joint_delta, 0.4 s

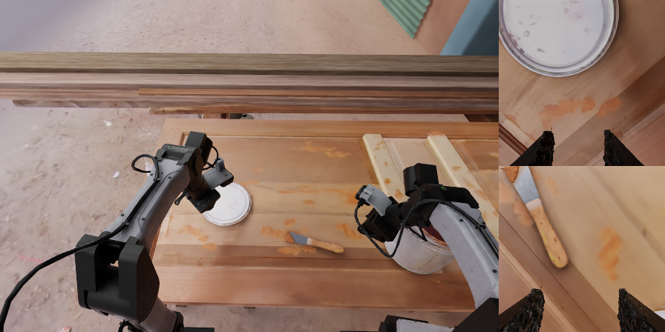R joints -8 75 62 -62 -21 -55, 272 -245 156, 29 32 -90, 75 -66 1, 51. L joints -11 92 83 -69 3 34, 321 202 171, 19 -9 -98, -70 -71 -8, 35. Camera -85 70 809, 65 1 -76, 2 -100 0

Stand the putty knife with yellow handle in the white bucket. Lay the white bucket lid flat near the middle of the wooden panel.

R515609367653373251494 L397704554533468640494
